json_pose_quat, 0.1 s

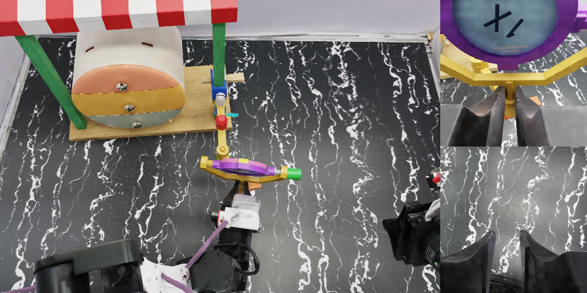R 174 -279 235, 80 17 -58, 20 -98 -1, 29. L 259 -25 157, 99 -11 12, -11 -99 1, 11. Camera -7 10 853, 44 1 -90, 3 -100 0
{"right": {"position": [0.174, -0.279, 0.235], "rotation": [0.052, -0.884, -0.085, -0.458], "gripper": 0.029}, "left": {"position": [0.259, -0.025, 0.157], "rotation": [0.046, 0.664, -0.031, 0.746], "gripper": 0.011}}

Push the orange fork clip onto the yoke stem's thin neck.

{"left": {"position": [0.258, -0.013, 0.155], "rotation": [0.027, 0.668, -0.032, 0.743], "gripper": 0.000}}
